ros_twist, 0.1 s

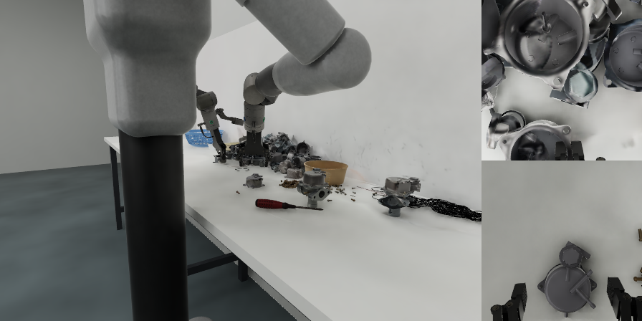R 336 130 74, 27 42 -87, 84 -54 0, 72. L 406 481 26, 33 4 -94, -5 -100 -6, 5. Camera -156 -636 259, 49 85 -19, 86 -50 0

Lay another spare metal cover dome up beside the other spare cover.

right_twist: {linear: {x: -0.008, y: 0.013, z: 0.045}, angular: {x: 0.46, y: 0.34, z: -0.14}}
right_gripper: {position: 0.072}
left_twist: {linear: {x: -0.064, y: -0.004, z: 0.019}, angular: {x: -0.01, y: 0.03, z: 0.00}}
left_gripper: {position: 0.000}
